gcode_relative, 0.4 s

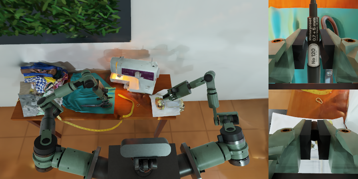R 433 -217 159, -2 69 -73, 100 3 0, 7. L 485 231 92, 0 -23 -97, -100 2 -1, 15. Camera -100 42 1231, 49 -3 -87, -4 -100 1

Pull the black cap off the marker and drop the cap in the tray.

T1 G91 G1 X-8.4 Y-73.7 Z-16.7 A-2.7 B0.0 C-0.4 S0.0
T2 G91 G1 X13.3 Y80.7 Z-16.9 A12.1 B0.3 C-1.3 S0.0
